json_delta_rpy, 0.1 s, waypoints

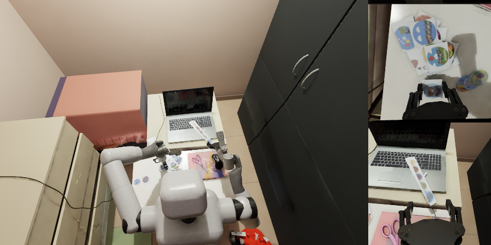R 470 -228 179, 82 11 -57, 14 -99 1, 72. L 385 131 42, 0 0 -100, -93 -37 0, 44. Camera -93 9 1322, 54 -4 -84, -10 -99 -2

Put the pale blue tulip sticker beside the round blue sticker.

{"left": {"position": {"x": -14.4, "y": 18.4, "z": 2.2}, "rotation": {"roll": 0.1, "pitch": 0.1, "yaw": -0.4}, "grip": 0.54}}
